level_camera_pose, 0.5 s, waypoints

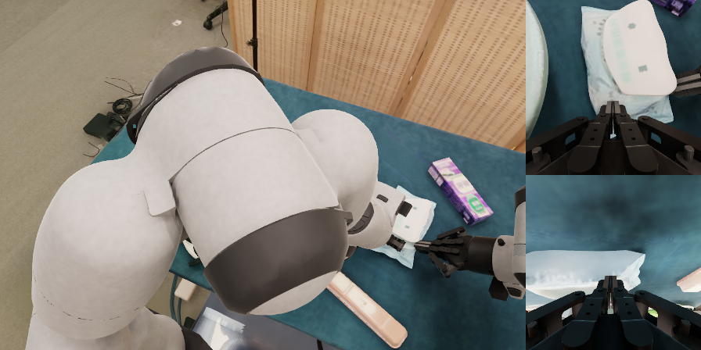R 366 766 309, -60 68 42, -58 -1 -81, 1. L 277 772 341, 44 86 26, 73 -18 -66, 1. Camera 823, 0 83 55, 100 0 0
R592692327440568542442499419001 L569693335544586526573482434001

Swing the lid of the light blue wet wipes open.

R589686330440568541443500418000 L568700333541588525574484434000
